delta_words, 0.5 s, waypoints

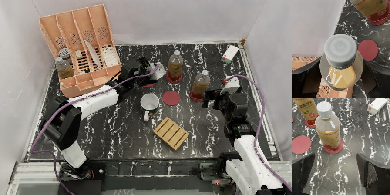R 278 776 475, -9 29 95, 100 -1 10, 91. L -33 748 606, 50 36 79, 38 73 -57, 69. Camera 938, -3 86 51, 100 3 0

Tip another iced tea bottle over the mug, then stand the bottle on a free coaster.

R right 0 L right 16 up 23 away 65 tipnear 13 ccw 9 tipright 44 close 42
